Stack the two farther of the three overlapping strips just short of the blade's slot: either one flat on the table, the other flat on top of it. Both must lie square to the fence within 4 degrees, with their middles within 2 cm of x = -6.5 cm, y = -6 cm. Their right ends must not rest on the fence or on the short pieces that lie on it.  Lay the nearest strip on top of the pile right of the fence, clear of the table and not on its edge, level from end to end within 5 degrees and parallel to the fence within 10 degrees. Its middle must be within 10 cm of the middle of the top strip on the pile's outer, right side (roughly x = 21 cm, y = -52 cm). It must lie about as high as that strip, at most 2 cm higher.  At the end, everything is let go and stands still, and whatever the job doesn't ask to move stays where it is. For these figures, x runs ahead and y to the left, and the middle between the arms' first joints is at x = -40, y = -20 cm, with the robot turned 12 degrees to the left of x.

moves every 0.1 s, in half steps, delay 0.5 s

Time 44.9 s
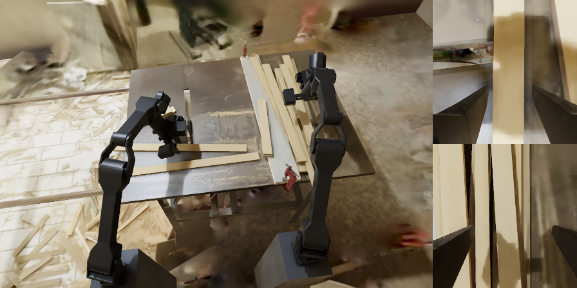C557 R577704437505590542600493504086 L451723391539592490494492400035

L500492498
L500478496
L500474496
L503476494504498498490
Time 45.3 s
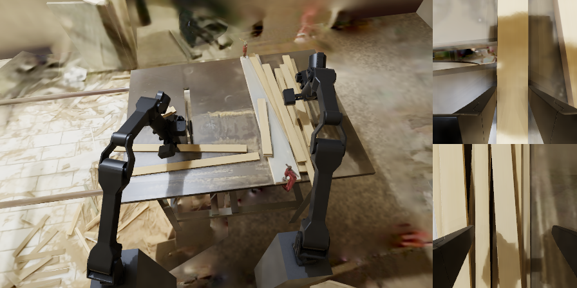C557 R577704437505590542600493504086 L451723391539592491494492400030

L505482490
L505488486504496498490
L505488488
L505488488
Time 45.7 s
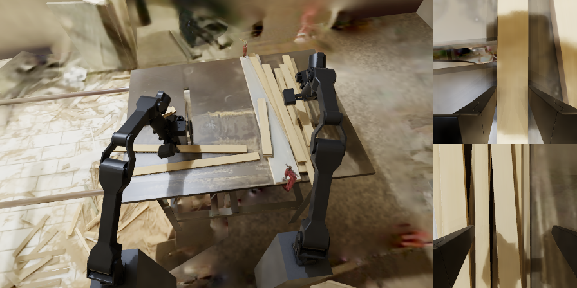C557 R577704437505590542600493504086 L451722390538592488494490401030

L505486492502498500490
L505488490
L505490492502496498490
L503492494
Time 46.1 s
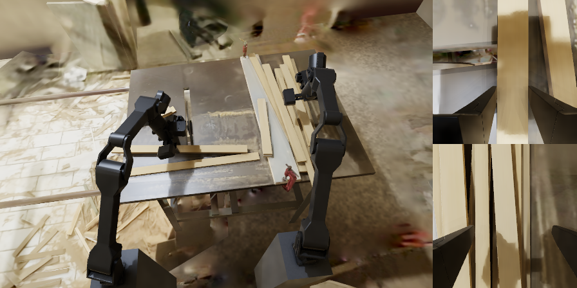C557 R577704437505590542600493504086 L452719388538592491497492400030

L502492496
L503490494502500500490
L503490494504498500490
L505492494
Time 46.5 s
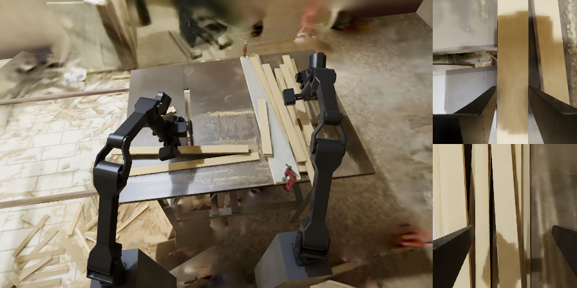C557 R577704437505590542600493504086 L452718385538592492498492400030

L505492492
L505492492502498498490
L503490492
L503490494
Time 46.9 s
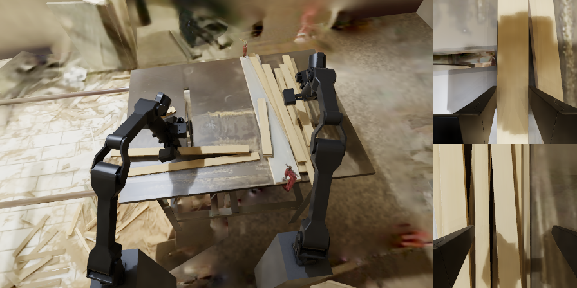C557 R577704437505590542600493504086 L452717384538592493499493400030

L505492494502498500490
L504492496
L502494500
L500494500
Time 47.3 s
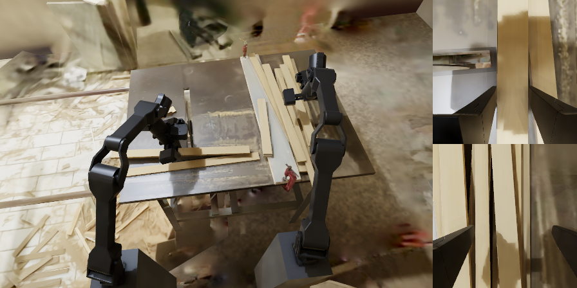C557 R577704437505590542600493504086 L453717383538592494500493400030

L498494502
L500496502
L500496502
L502496500
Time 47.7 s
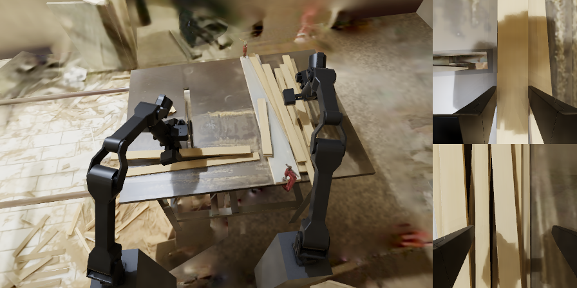C557 R577704437505590542600493504086 L454716381538592495502494400030

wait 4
L505502488500498500490
L508504479500496498490
L509506473500494500490
L508506475500492500490
L506504482
L506508482500496500490
L506512480500494500490
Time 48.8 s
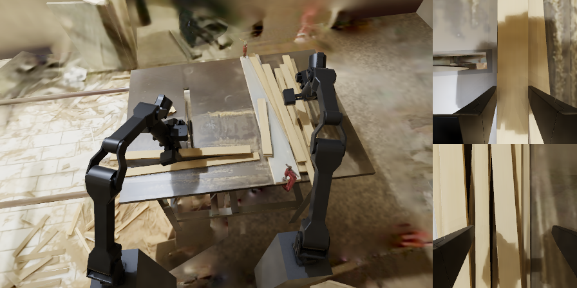C557 R577704437505590542600493504086 L454715380538592496502495400030

L508516475500494500490
L508512479
L505512490
L502514498
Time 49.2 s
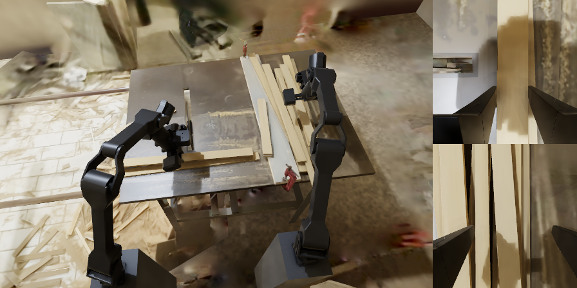C557 R577704437505590542600493504086 L456716375538592497506495400030

L500514500
L498510500
L498508498498498502519
L500504498498498502519
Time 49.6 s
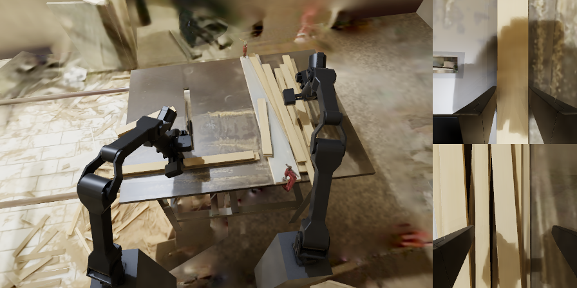C557 R577704437505590542600493504086 L458719371538592499509495401030

L500502500500500500514
hold
hold
hold
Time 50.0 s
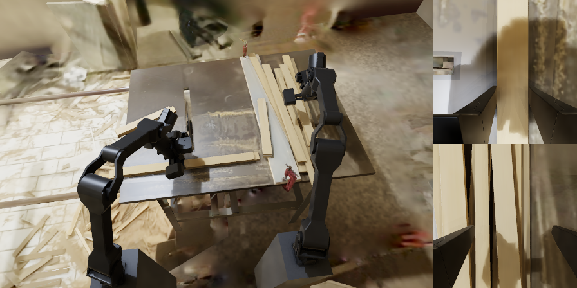C557 R577704437505590542600493504086 L458720371539592499509495401032

hold
L500488500
L500476500
L500470500
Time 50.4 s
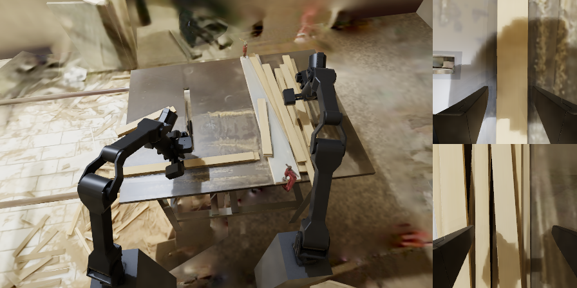C557 R577704437505590542600493504086 L458720371538592499509495401048

L500470500
L500478500
L500478500500500500539
L500476500500500500539
L500470500500500500525
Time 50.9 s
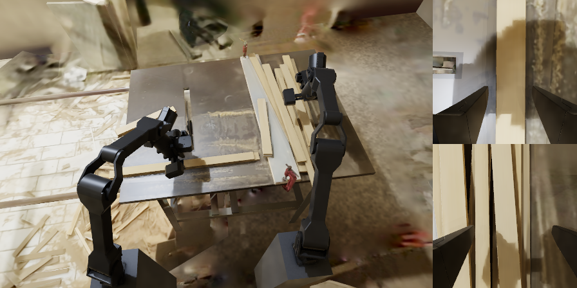C557 R577704437505590542600493504086 L457718371538592499509495401048

L500470500
L500482502
L498496502
L498500500
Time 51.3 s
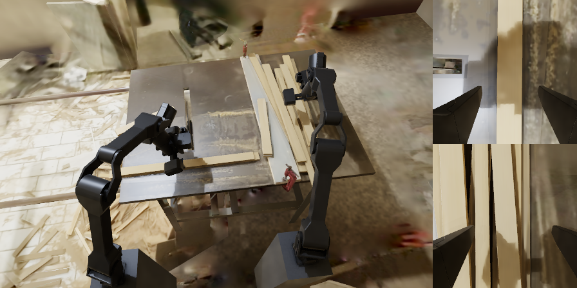C557 R577704437505590542600493504086 L458713371538592499509495401073

hold
hold
hold
hold
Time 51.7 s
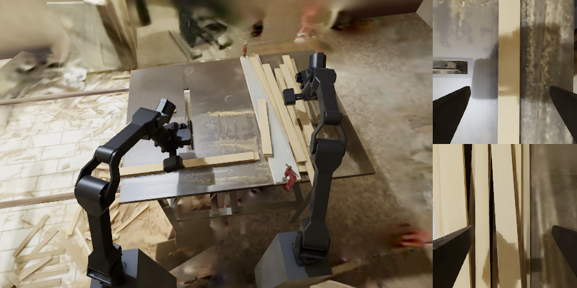C557 R577704437505590542600493504086 L458709371538592499509495401087

hold
hold
hold
hold
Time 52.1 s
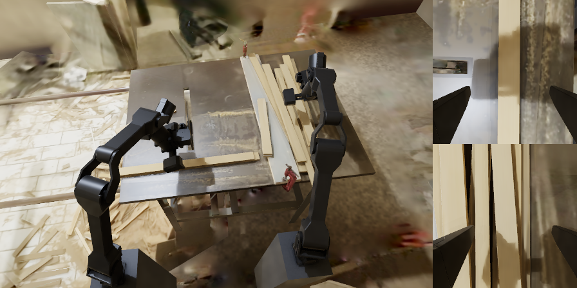C557 R577704437505590542600493504086 L458709371538592499510495401087

hold
hold
hold
hold
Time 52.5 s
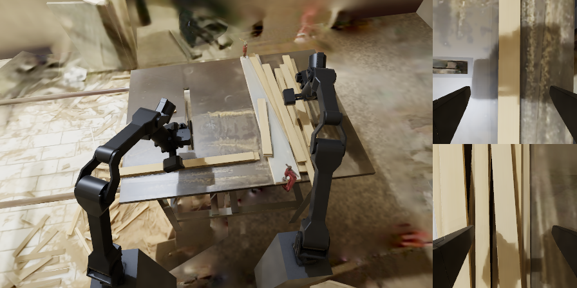C557 R577704437505590542600493504086 L458709371538592499510495401087

hold
hold
hold
hold
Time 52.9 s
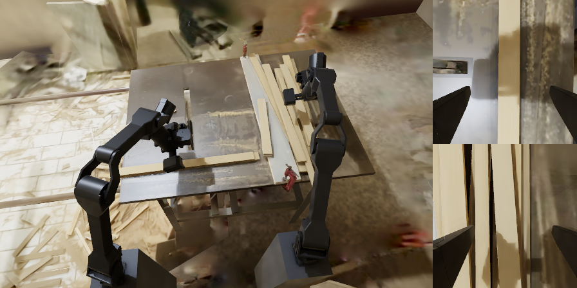C557 R577704437505590542600493504086 L458709371538592499510495401087

done
